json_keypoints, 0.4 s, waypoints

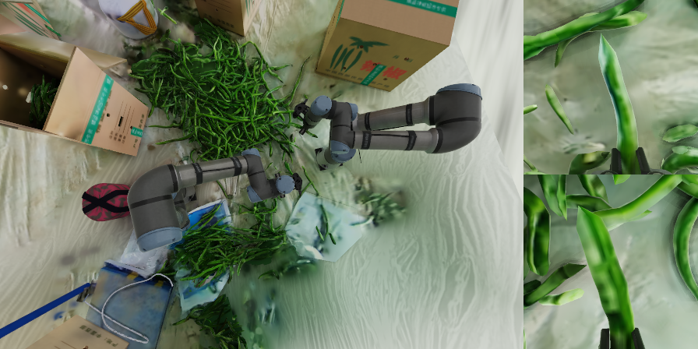R 183 -332 94, 0 0 -100, 63 -78 0, 18. L -98 -110 91, 0 0 -100, -100 1 0, 13. Camera -101 -13 1154, 8 -2 -100, -23 -97 0
{"right": {"points": [183.6, -332.0, 214.2, 171.7, -316.9, 94.2, 195.2, -346.2, 94.1]}, "left": {"points": [-98.8, -109.9, 211.3, -114.9, -109.8, 91.3, -81.8, -110.1, 91.4]}}

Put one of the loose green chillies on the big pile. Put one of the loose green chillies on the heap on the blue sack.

{"right": {"points": [262.9, -204.9, 225.4, 253.0, -189.1, 105.4, 272.3, -220.4, 105.3]}, "left": {"points": [-158.7, 23.6, 224.3, -174.0, 28.5, 104.3, -142.4, 18.6, 104.4]}}
